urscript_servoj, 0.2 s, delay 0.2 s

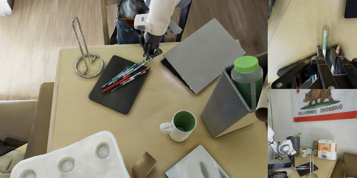R joints 27 37 -18 -111 1 153 55, 639 83 61, 13 -14 -98, 71 70 -1, 19. Camera 1281 112 974, -45 -6 -89, -14 99 0
servoj([0.4740, 0.6495, -0.3183, -1.9354, 0.0255, 2.6619, 0.9614])
rq_move(200)

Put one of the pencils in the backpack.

servoj([0.4732, 0.6463, -0.3148, -1.9361, 0.0277, 2.6618, 0.9619])
rq_move(199)
